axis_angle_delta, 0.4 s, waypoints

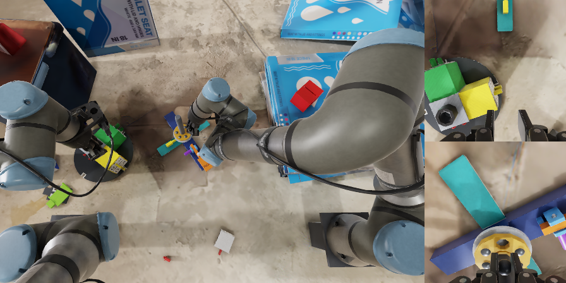R 427 92 107, -3 34 -94, -100 -9 0, 15. L 282 355 292, 2 -2 -100, -82 -57 0, 28. Camera 75 7 945, 33 -1 -94, -1 -100 1

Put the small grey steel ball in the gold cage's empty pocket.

right position: 0.0 0.0 -0.9; gripper: 0.0
left position: 0.0 0.0 -0.1; gripper: 2.8
